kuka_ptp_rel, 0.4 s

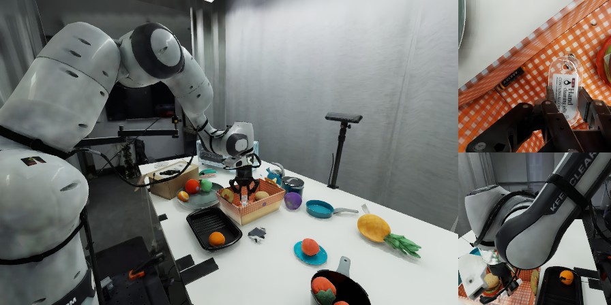R joints 26 34 -11 -109 8 142 142, 609 165 63, 0 -1 -100, 76 -65 1, 30. Camera 107 -411 486, 57 78 -26, 80 -60 -3

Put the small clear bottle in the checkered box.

PTP_REL {A1 -0.64, A2 -0.03, A3 0.13, A4 -2.57, A5 0.78, A6 2.71, A7 -1.53}
GRIP(0.0)
